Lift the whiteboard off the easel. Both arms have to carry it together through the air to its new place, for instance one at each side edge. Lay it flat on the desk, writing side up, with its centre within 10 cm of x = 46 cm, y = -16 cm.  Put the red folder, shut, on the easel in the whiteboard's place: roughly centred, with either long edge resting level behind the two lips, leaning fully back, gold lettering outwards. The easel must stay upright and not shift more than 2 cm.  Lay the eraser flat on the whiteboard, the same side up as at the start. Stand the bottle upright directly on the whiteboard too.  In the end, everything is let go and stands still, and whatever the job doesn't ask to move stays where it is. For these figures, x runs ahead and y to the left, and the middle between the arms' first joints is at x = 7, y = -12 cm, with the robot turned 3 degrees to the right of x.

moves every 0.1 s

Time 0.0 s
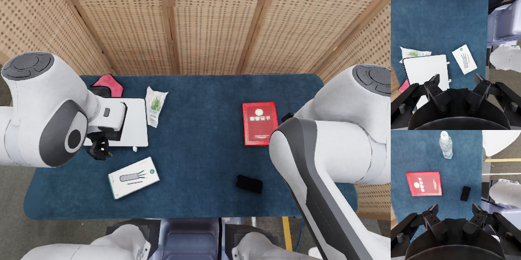C568 R563641290501600499494499400085e554556172 L434642295499600497494497400085e430555179

R500500500500500500465 L489504506499495498465
R500500500500500500465 L477507513498490496465
R500500500500500500469 L458514525496483493468
R500500500500500500479 L450517531495478491478
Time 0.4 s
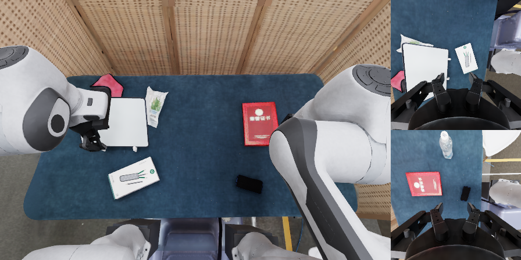C568 R563641290501600499494499400056e554556172 L422646301506600494513493401057e430552189

R500500500500500500489 L446518534495476491488
L447517533496477491500
L449515533496477491500
L447516533495477491500
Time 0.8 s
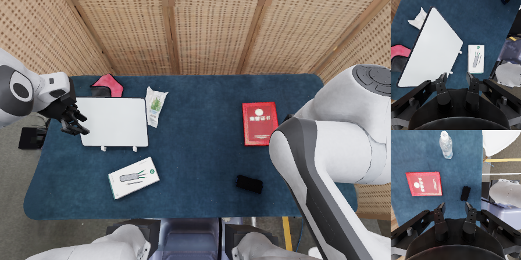C568 R563641290501600499494499400050e554556172 L400654314522597493546484413050e426549214

L446517533495477491500
L448516533495477490500
L448518532495476490500
L448521532495476490500
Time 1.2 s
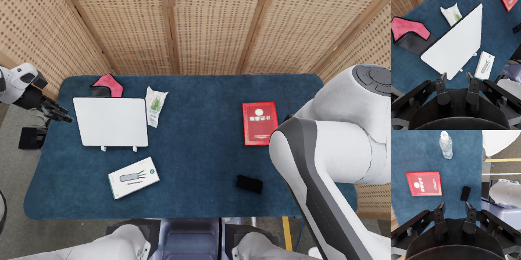C568 R563641290501600499494499400050e554556172 L377662327536593497570470435050e418553238

L465530525495478491500
L481536516496480492500
L497532507498486494500
L500524504499491496500
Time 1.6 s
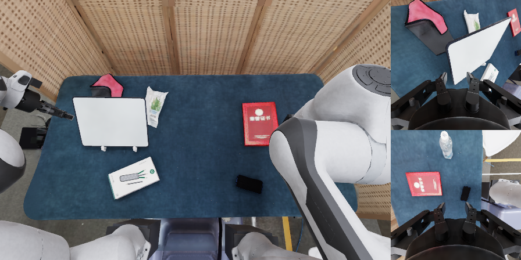C568 R563641290501600499494499400050e554556172 L370675332546589502580459456050e412561253

L501513501499495498500
L501509501500496499500
L500503501
hold
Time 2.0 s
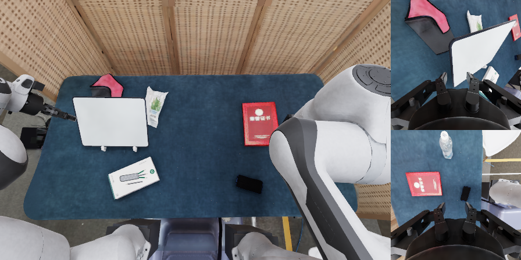C568 R563641290501600499494499400050e554555173 L370678332547588504582458460050e411562254

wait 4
R501501502500499499500e499499503
R502504510500496496500e498495511
R504508521500491491500e495490523
R504513533500486488500e493486537
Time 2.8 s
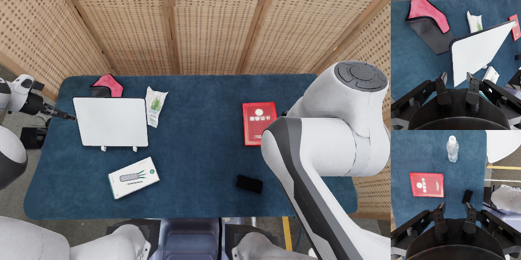C568 R564643295510600500504499400050e553553179 L370678332547588504582458460050e411562254

R500518541499480486500e492485547
R493524548499475485500e492487554
R481531554499471486500e493489562
R467539557499466489500e496494568
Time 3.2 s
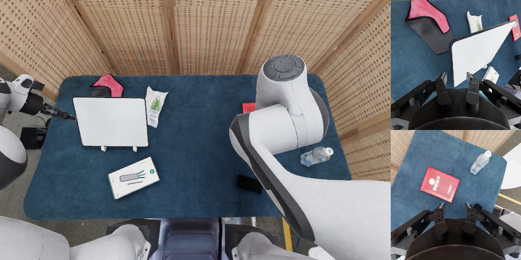C568 R558654315528596507542494410050e551549201 L370678332547588504582458460050e411562254

R452546556498462493500e499499572
R434552551498459497500e501506574
R417556543499458502500e504512573
R403555531500458507500e507519570
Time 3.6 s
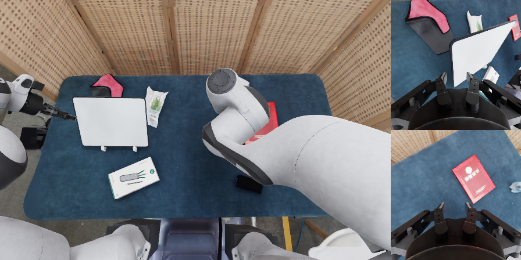C568 R528676333521595521586491450050e551552230 L370678332547588504582458460050e411562254

R393548517500458512500e511524566
R386536506501459516500e516528562
R385525495502464520500e516532558
R396510488503469520500e514532548
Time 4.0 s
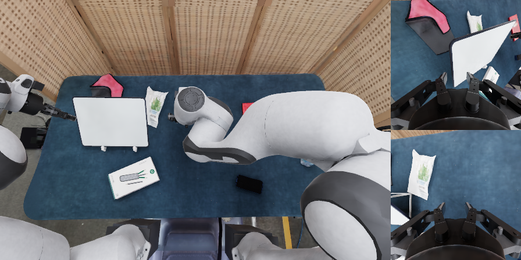C568 R481690333484595525599515505050e556563254 L370678332547588504582458460050e411562254

R409494487504473521500e515530539
R423487486504479520500e514528532
R440483487504484517500e512525525
R459484491503488513500e509518517
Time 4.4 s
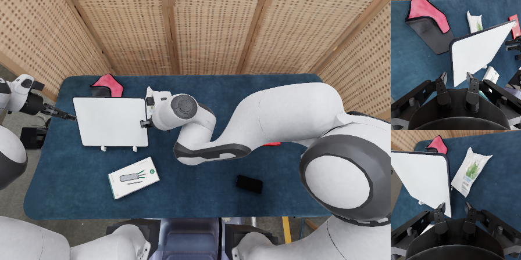C568 R451684328453586522586538534050e560573266 L370678332547588504582458460050e411562254

R477488495502493508500e506511510
R492496499501498503500e503505504
hold
hold
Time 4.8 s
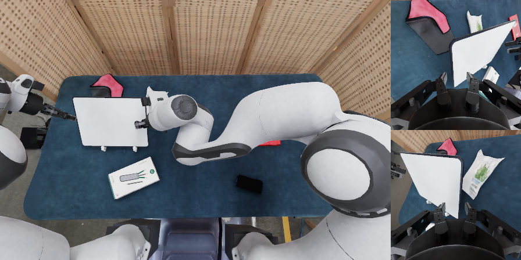C568 R447682327448583521582542538050e561576268 L370678332547588504582458460050e411562254

hold
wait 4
R497506502 L503507501
R493512503 L506513502
R491515504 L507516502
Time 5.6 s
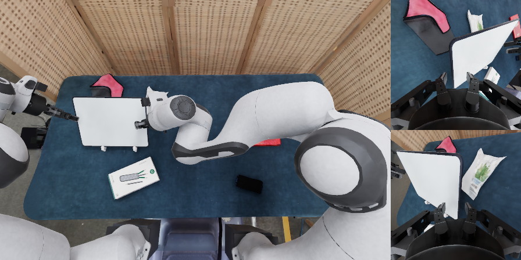C568 R446686327448583521583542538050e560577269 L372681333547588504582458460050e411562255

R491512504 L506514501
R495507504 L504508500
R497506503 L503507500
R497503501500500500460 L502504500500501500460
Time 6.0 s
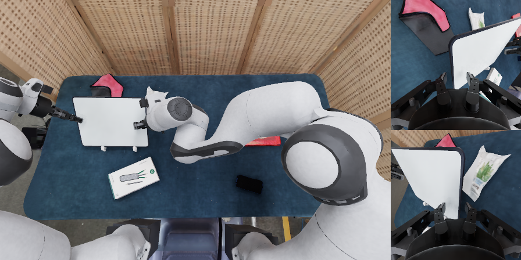C568 R444689328448583521583542538048e557580271 L373685333547588504581458460048e411563256

R498502501500500500460 L501503500500501500460
R499500501500500500460 L500501500500500500460
R500500500500500500464 L500501500500500500463
R499499500500500501473 L501500500500500500473
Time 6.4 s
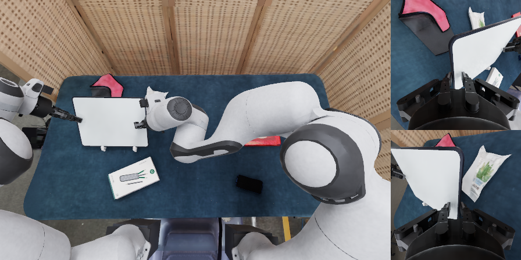C568 R444689329449583521583541538025e557580272 L373685333547588504581458459025e411563257

R499499499500500501475 L502500500499500500475
R499499499500500501475 L502500500499500500475
R499499499500500500475 L502500500499500500475
R499500499
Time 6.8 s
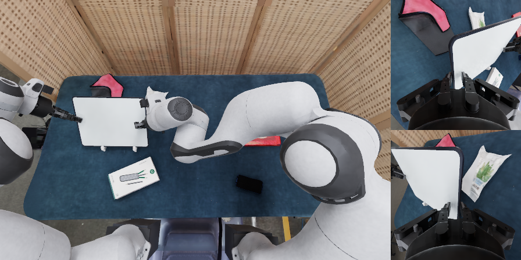C568 R444689329448583521582542538025e557580272 L373685333547588504581458460025e411563257

R499500499
R499492504 L502493504
R499484509 L503485510
R516474498496502501490 L519473503496502501490
R532471481492504502490 L536468492492504502490
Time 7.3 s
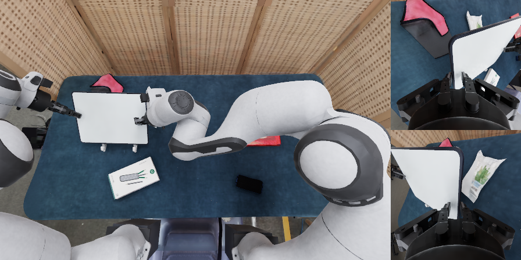C568 R447683329448583519583544535025e564579270 L377678335546589500581458459025e413562255

R548480470490505503490 L553478485489506502490
R551491472490506503490 L557490488489506502490
R550503475488506503490 L556503493488506502490
R550505477488506503490 L557505494488506503490
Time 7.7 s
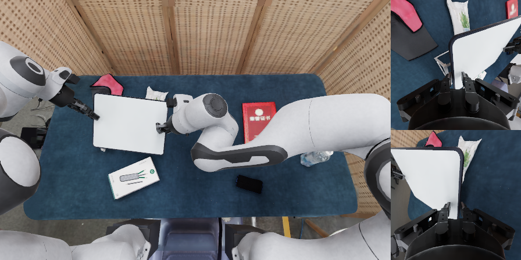C568 R469681318447584511584551519025e585575260 L399675331542589482579454459024e421558251

R550505479489505503490 L557506495488506503490
R550505478489506503490 L557507495489506503490
R549505478489506503490 L556508495489506502490
R548504479489506503490 L556508496488506502490
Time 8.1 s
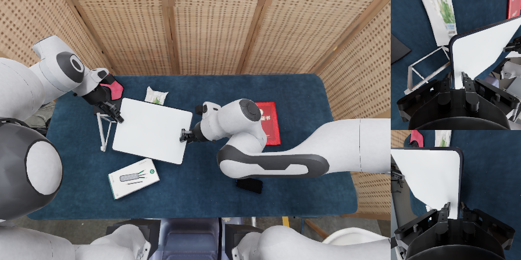C568 R490684309444583502583556503025e606580248 L423679329536586464577451460024e427559255

R547504479489506504490 L556508496488506502490
R547504479489506504490 L556509496488506503490
R547504479490506504490 L556510495489506503490
R546505480490506503490 L555511496489506503490
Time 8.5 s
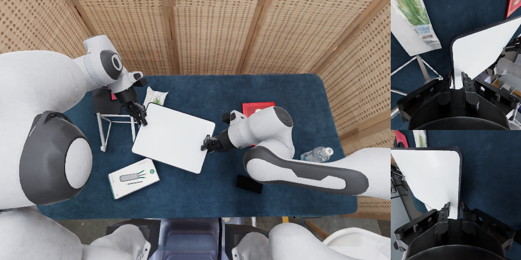C568 R511688301441580494580558486025e621587231 L446683328529580448576447461024e434565262

R543508481490505503490 L553516496489506502490
R542512482490505503490 L551520497489506502490
R536521484490505504490 L546529497490506502490
R532529484491505503490 L542535497490506503490
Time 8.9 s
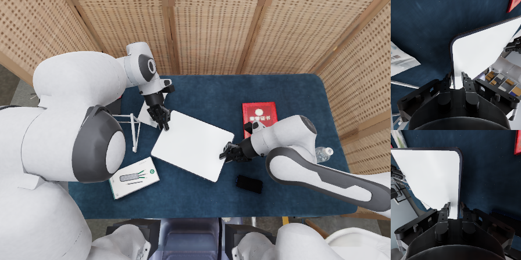C568 R529695293437577488576558471025e628592217 L466693326522572434574444463024e441575273

R522532489493504503490 L530536498492504502490
R515530493495503502490 L522534500494503501490
R506522497498502501490 L512523501497502501490
R502517499499501500490 L508516501
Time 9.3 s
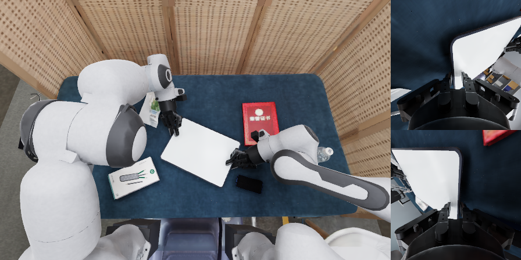C568 R535706290435575485574557464024e630596216 L474707325518567428573442464024e446586281

R500510500 L504508501
R498507500 L502505500
R498501500500500501515 L501500500500500500515
R499496500500500501515 L500495501500500500515
